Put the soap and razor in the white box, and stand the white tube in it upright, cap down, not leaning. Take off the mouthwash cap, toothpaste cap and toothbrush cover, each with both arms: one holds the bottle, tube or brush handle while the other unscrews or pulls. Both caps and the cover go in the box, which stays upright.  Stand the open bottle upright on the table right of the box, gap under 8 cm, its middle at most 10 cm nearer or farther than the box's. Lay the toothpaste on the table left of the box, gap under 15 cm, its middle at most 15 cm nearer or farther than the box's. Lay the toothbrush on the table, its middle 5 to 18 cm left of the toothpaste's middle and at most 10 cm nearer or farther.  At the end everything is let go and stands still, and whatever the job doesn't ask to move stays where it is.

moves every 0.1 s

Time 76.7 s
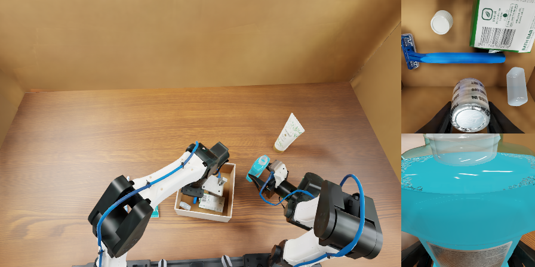C561 R551695325434526571573498568065 L492699307481598502485499401031

R497511493496498503490 L499528499498502501490
R497510494497498503490 L500523499498502501490
R497509495497498502490 L497520496497502503490
R497506496498498502490 L493519492495502504490
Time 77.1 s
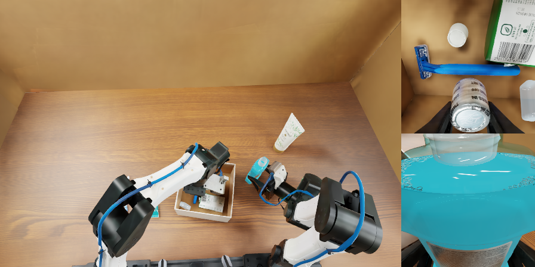C561 R551697323433527569572501569065 L494701310485599506485504401031

R498503497 L492519491494502505490
R499502498 L492519490494502505490
L493519491494502505490
L493519491495502505490
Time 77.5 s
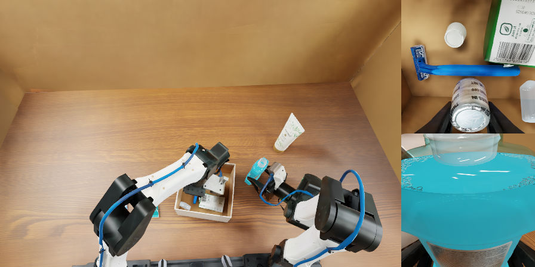C561 R550698323432527568571502570065 L493703309484599505484502401031

L493516491495502504490
L496509495497501502490
L500503498
hold
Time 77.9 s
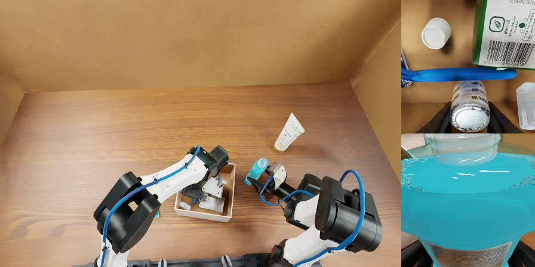C561 R550698323432527568571502570065 L492705308481598502483499401031

hold
hold
R500501500499501500532 L500500500500500500514
R500500501499501500532 L500500499500500500514
R501501501499501500525 L500500499500500500511
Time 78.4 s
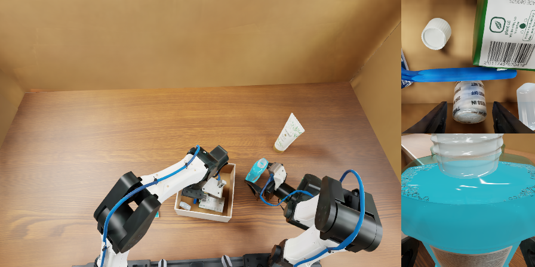C561 R550697322431526568571502571096 L492706308481598502483499401043

R502502501
R502502502
R502502502
R508490507504502496500 L507488506503500497500
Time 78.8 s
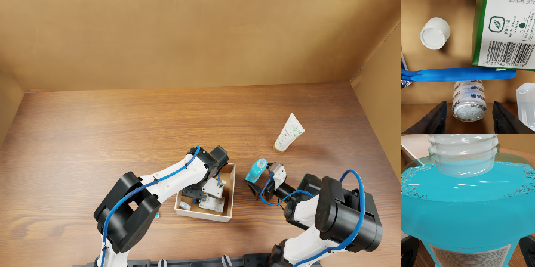C561 R550697322431526568571503571096 L492706307481598502483499401043

R514479513510503492500 L513477512506500494500
R520470510513502490500 L514467513507500493500
R523469503512502490500 L515457513507500493500
R523469494510500490500 L515445509506500493500
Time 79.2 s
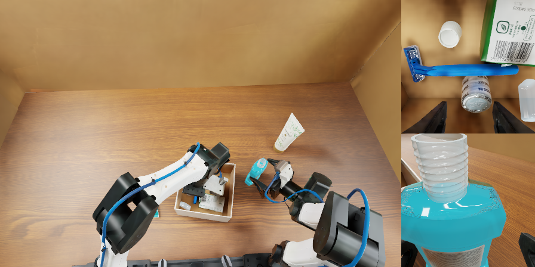C561 R554692323435526571573498568096 L493702309483598504483501401043

R522465491511498490500 L517437507506500493500
R521462490512496489500 L518435504505499494500
R518461489513495490500 L519437499503499496500
R515460488512496492500 L508437493505494494500
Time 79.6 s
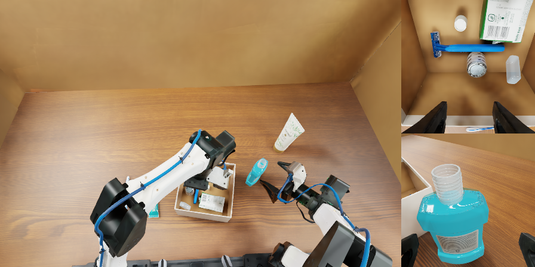C561 R561683317435529570574503567096 L496684310483598504483501401043

R513460489510497494500 L497438491507488492500
R516454501506502493460 L474452487508479490500
R520449513503506491460 L461461487510471487500
R528449531494512490481 L449472488511464485500
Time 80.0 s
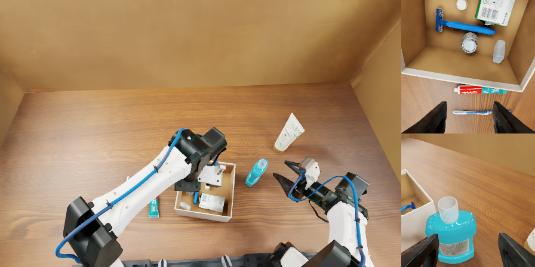C561 R565672316438529572575497566057 L489673305487599508497507400043

R535455543483518491500 L449478492512461483500
R542460552475522490500 L451480493512459481500
R548464556471525488500 L452479493513458480500
R550475550470524487500 L452479494513457480500
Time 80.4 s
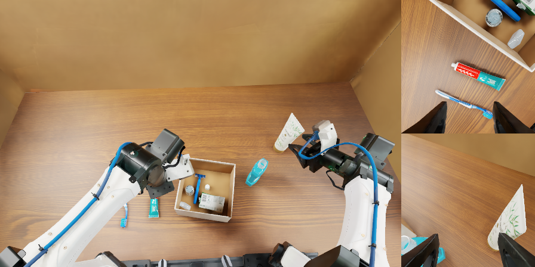C561 R577653334456553573585499552056 L469667303499598522545520413043

R549482543471522485500 L452480493513456480500
R539498524473517487500 L452481493513455480500
R529510510475513489500 L452482493513455479500
R519513502483509493500 L453482494514454479500
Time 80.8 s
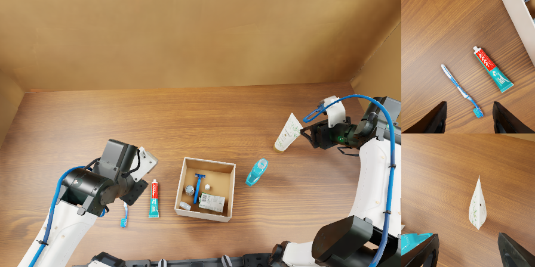C561 R586651341472576559592504539056 L451661301502592538583520448043

R513508503492505494500 L453482494514455479500
R507503503497502496500 L458483494514458481500
R503500503498501498500 L462485495514462482500
R502499503 L474491498510471485500
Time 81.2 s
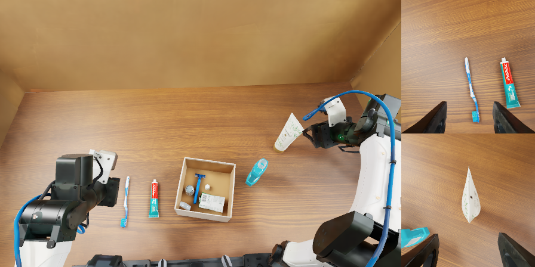C561 R588652341477579556593502536056 L435657300496585553599510492043

R501500504 L483495500506479488500
R500501503 L494497501503489492500
L499497500503494494500
L501497500502497496500
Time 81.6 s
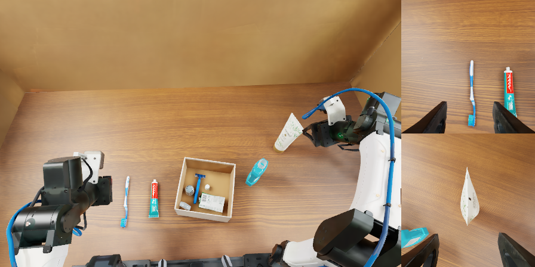C561 R589653342477580556593502536056 L432657300494584555600504505043

L501497499502498497500
L501497499502499498500
L501496499502499498500
L501498500
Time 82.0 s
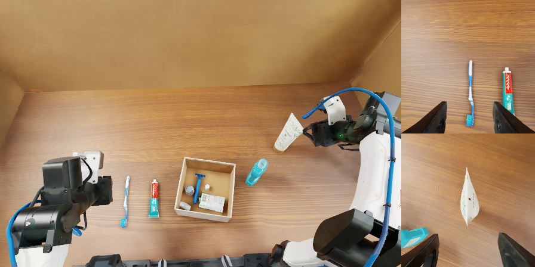C561 R589652342477580556593502536056 L432657300495584555600502506043

L501498500
L501498500
hold
hold
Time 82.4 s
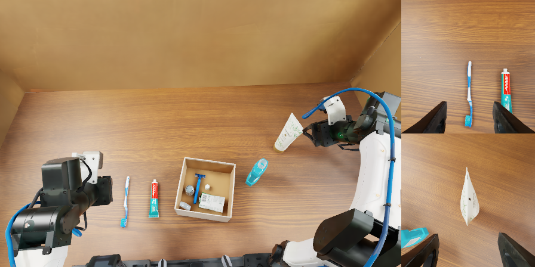C561 R588652342477580556593502536056 L432656300495583556600501507043

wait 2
R496510499498500501500
R492520498495500503500
R489530504495500503500
R490537510495500502500
R490540515496501502500
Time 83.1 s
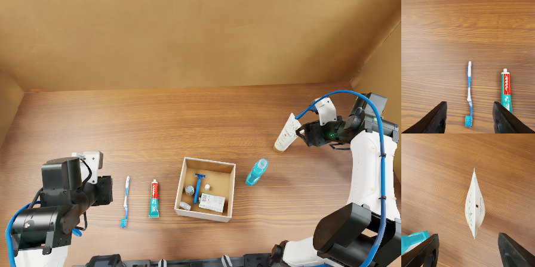C561 R585658344475581554593504537056 L432656300495583556600501507043

R491540516497501501500
R495532517498502500500
R497524517500502499500
R500516514
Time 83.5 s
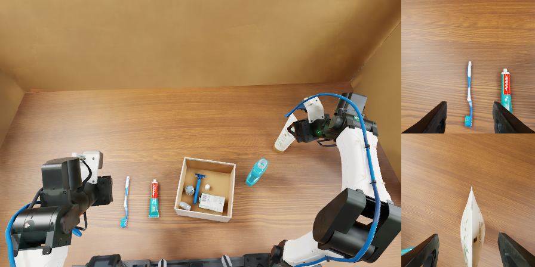C561 R583666352476580555593502537056 L432656300495583556600501507043

R501513509500502499500
R502510503
R501507500
R500507498
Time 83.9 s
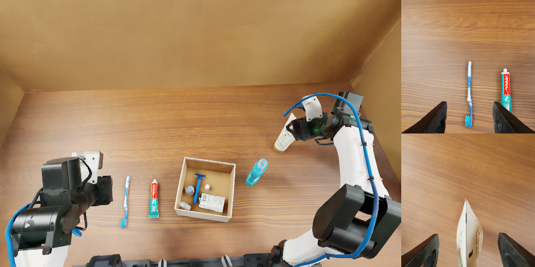C561 R583668355477580556593501536056 L432656300495583556600501507043

R500507498
R501507498
R501507498
R500506498
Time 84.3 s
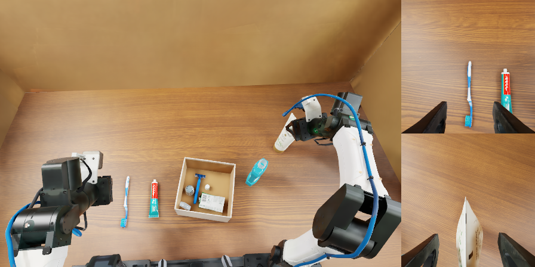C561 R583669355478580556593501536056 L432656300495583556600501507043

R500504498
R500502499
hold
hold
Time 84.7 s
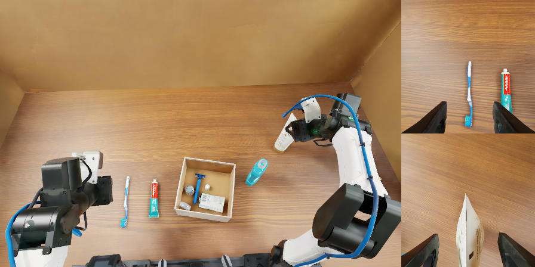C561 R583669354478580555593501536056 L432656300495583556600501507043

hold
R500499500501500500460
R500499500501500500460
R500499499500500500465
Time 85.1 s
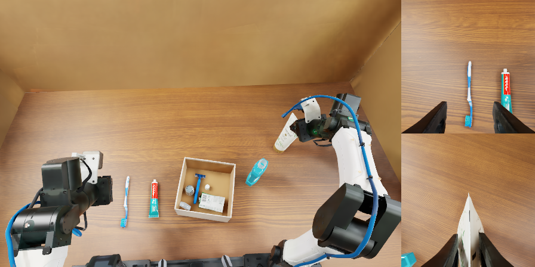C561 R583670355478580555593501536019 L432656300495583556600501507043

R500499499500500500481
R500498499500500500483
R500498499500500500484
R500498500500500500484
R501480504505500499490
R503461508509500497490
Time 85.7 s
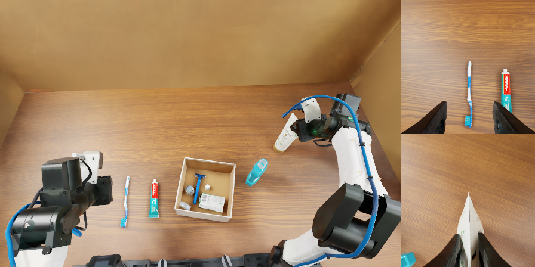C561 R583670354478581555593501536017 L432656300495583556600501507043

R496448508509498497490
R490435510511496496490
R472427510512491497490
R455427507511487497490
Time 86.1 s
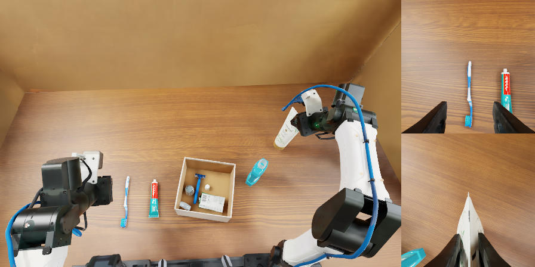C561 R578660355476581553592501540017 L432656300495583556600501507043

R440434506510483499490
R433440508509481499490
R431441504509481500490
R430443502508481500490
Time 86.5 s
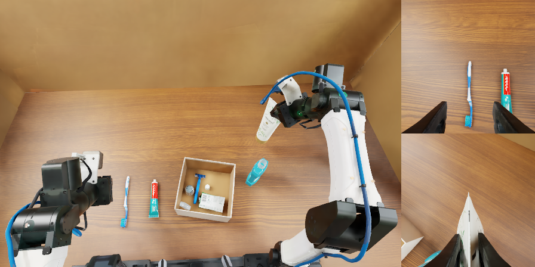C561 R556645354466581548582500558017 L432656300495583556600501507043

R435448488508482501490
R440453476508482501490
R448469458505483501490
R452473444505482501490
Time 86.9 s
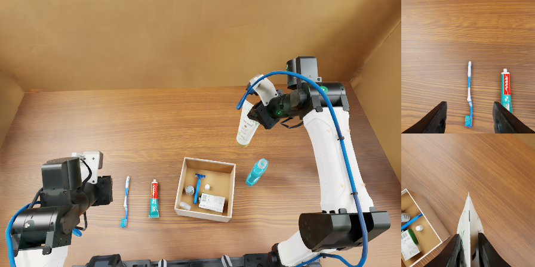C561 R538640347458582539571502571017 L432656300495583556600501507043

R456474433507481502490
R457477430506479502490
R462485439505480503490
R466492446504481503490
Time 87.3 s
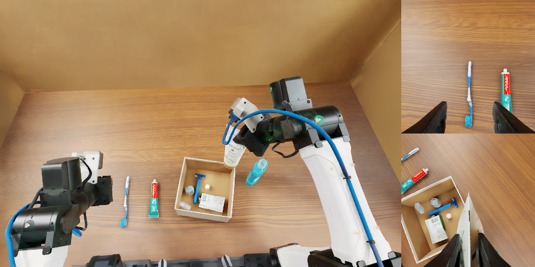C561 R524636323451582530554502584017 L432656300495583556600501507043

R477504462503486503490
R485511474502489503490
R491518488503493503490
R493522494504495503490
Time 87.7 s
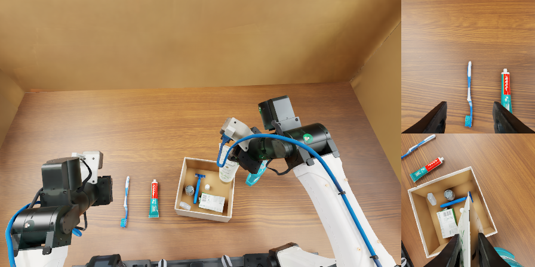C561 R521645315450583523547504588017 L432656300495583556600501507043

R494525496504496504490
R494527497504496504490
R494525499504496504490
R493523500504496504490
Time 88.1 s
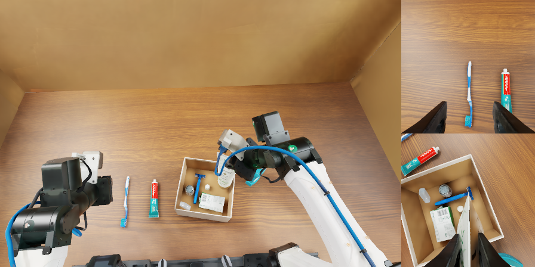C561 R521660315450584523547504588017 L432656300495583556600501507043

R493515501504496504490
R493508501505497505490
R493499502506497505490
R493494502506497505490
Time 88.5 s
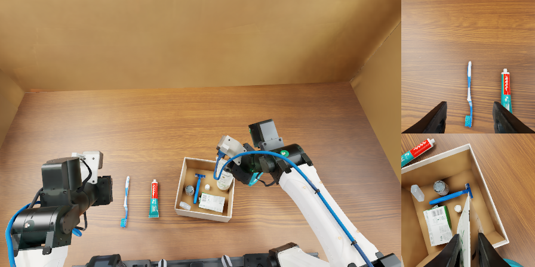C561 R520667315450584522547504588017 L432656300495583556600501507043

R493489502506497505490
R493486502506497505490
R493485501506497505490
R493485501506497505490
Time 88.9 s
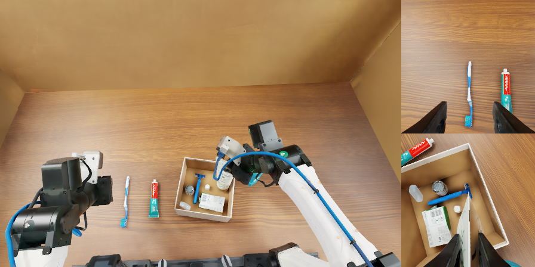C561 R520668315450583523547504588017 L432656300495583556600501507043

R493485501505497505490
R493485501505497505490
R494486501505497504490
R496489501504497503490
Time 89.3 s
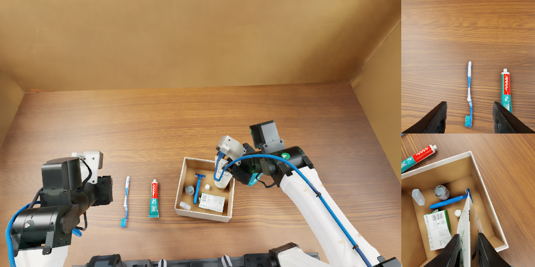C561 R519666315447581525545503589017 L432656300495583556600501507043

R497493501502498501490
R498495502
R499496502
R500496502
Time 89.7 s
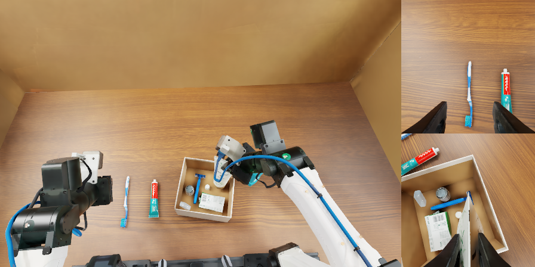C561 R519665315446580525544502590017 L432656300495583556600501507043

R500498502
hold
hold
hold
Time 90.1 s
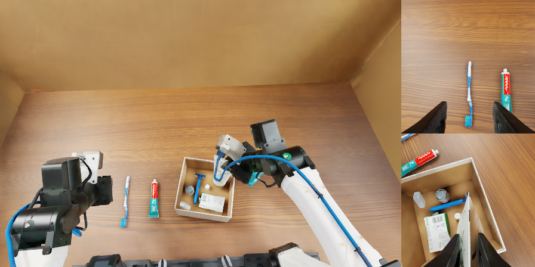C561 R518664316445580525544501590017 L432656300495583556600501507043

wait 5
R500504500
R500507500
R500509500
R501513500
R501516499
R502519497
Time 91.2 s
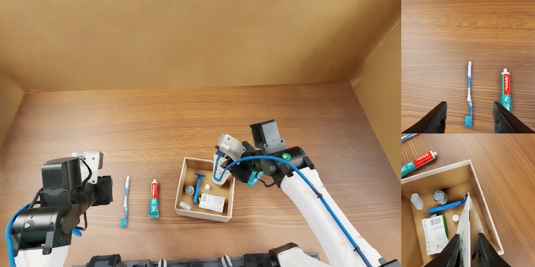C561 R518664316445579527544500590016 L432656300495583556600501507043

R502520496
R502520497
R502520497
R502517496
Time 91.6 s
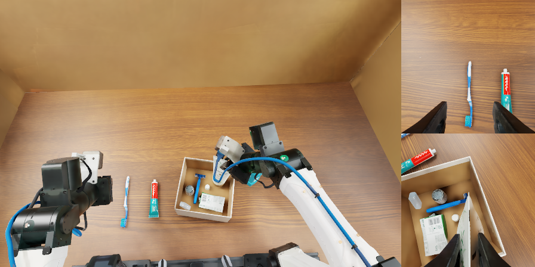C561 R518667317445579527544500590016 L432656300495583556600501507043

R502515496
R502513496
R502512497
R502512497
R502512497
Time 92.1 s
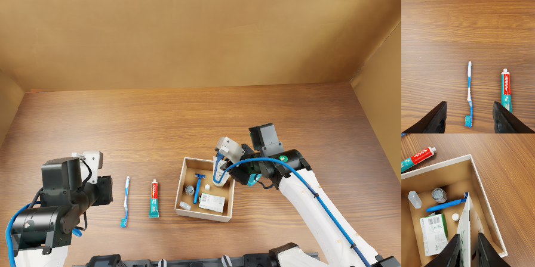C561 R518668316445580526544501590016 L432656300495583556600501507043

R502510497
R501506499
R501505499
R500500500500500500490
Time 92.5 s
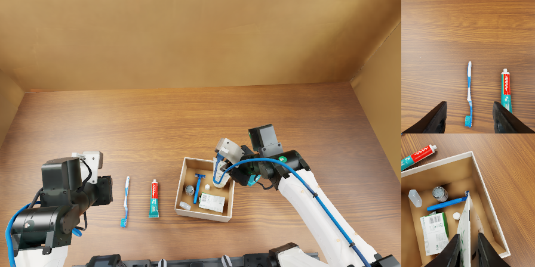C561 R518669316445580525543501590016 L432656300495583556600501507043

hold
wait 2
R500500500500500500535
R500500500500500500535
R501500499500500500524
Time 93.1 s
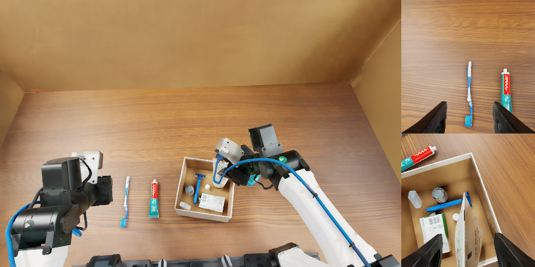C561 R518669316445579526543501590049 L432656300495583556600501507043

R501501499
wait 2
R499489504502500500500
R498478509505500501500
R497468511504500501500
R497463511502500501500
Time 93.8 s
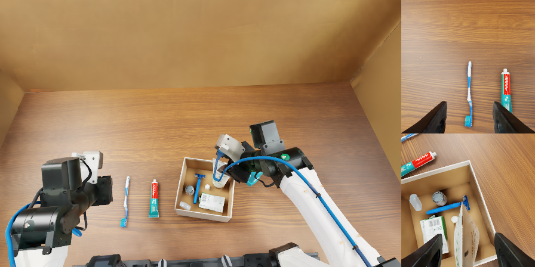C561 R518663317444578527543499590050 L432656300495583556600501507043

R504455504502504501500
R510449497503507501500
R524450490504515502500
R538452486505523502500
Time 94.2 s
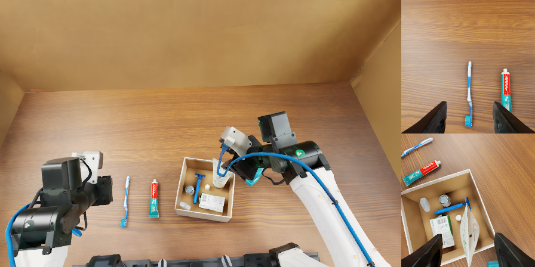C561 R521651314445578531549500587050 L432656300495583556600501507043

R551466481503532501500
R555478480500537501500
R558477480502542502500
R559475480502544503500
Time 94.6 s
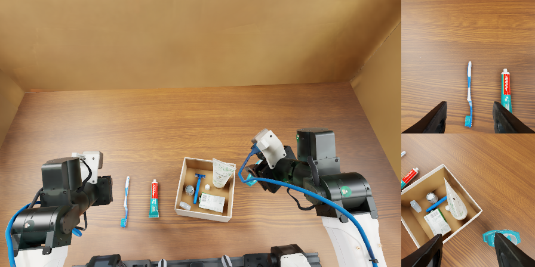C561 R538641308458575552576498565050 L432656300495583556600501507043

R561475480503548504500
R561477480503550504500
R559481480503550503500
R558485480502550503500
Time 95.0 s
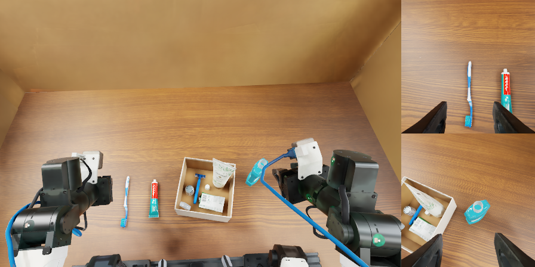C561 R555635301483572567597501523050 L432656300495583556600501507043

R550491484500542501500
R542494487500535500500
R528494491500523499500
R518494494501515499500
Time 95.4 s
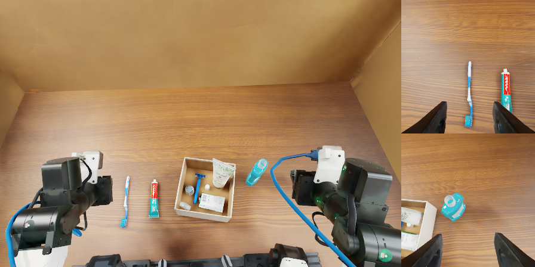C561 R565635299503573568600502495050 L432656300495583556600501507043

R511493496501510498500
R509493496502507498500
R508492496502506498500
R506493497502505499500
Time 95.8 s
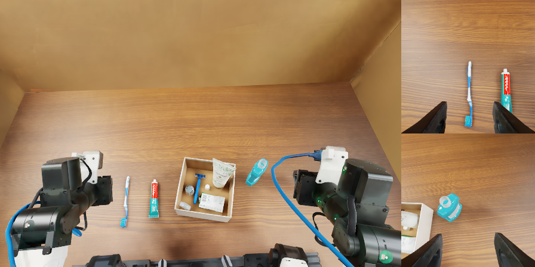C561 R567634298506573568599501490050 L432656300495583556600501507043

R505494498501504499500
R503497498
R502498499
hold
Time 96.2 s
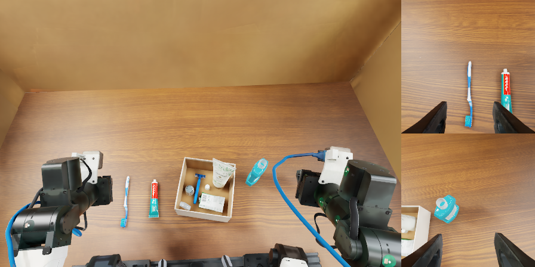C561 R568633298509572569599500487050 L432656300495583556600501507043

hold
hold
hold
hold
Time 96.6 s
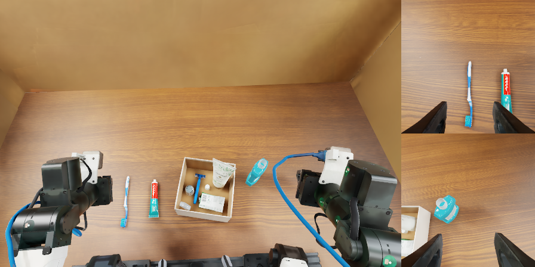C561 R568633298509572569599500486050 L432656300495583556600501507043

hold
hold
hold
hold
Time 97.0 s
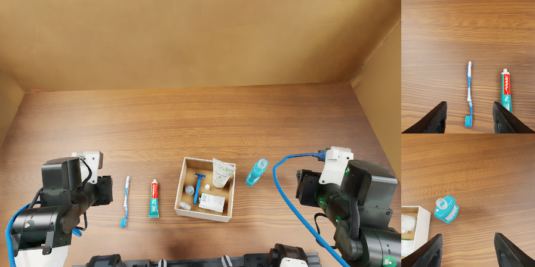C561 R568633298509572569599500486050 L432656300495583556600501507043

hold
hold
hold
hold
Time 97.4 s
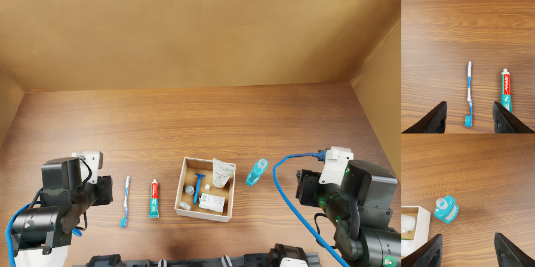C561 R568633298509572569599500486050 L432656300495583556600501507043

done
